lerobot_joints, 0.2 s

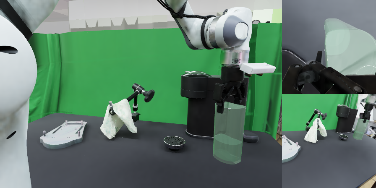R joints -23 33 -9 -91 6 123 -83, 596 -344 188, -1 0 -100, -75 66 0, 82. Camera -127 -261 388, 92 33 -20, 33 -94 0
{"j1.pos": -22.5, "j2.pos": 32.9, "j3.pos": -9.1, "j4.pos": -91.3, "j5.pos": 6.4, "j6.pos": 123.1, "j7.pos": -82.9, "grip.pos": 98}

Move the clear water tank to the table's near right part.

{"j1.pos": -22.5, "j2.pos": 30.7, "j3.pos": -9.2, "j4.pos": -91.1, "j5.pos": 6.1, "j6.pos": 120.7, "j7.pos": -82.5, "grip.pos": 100}
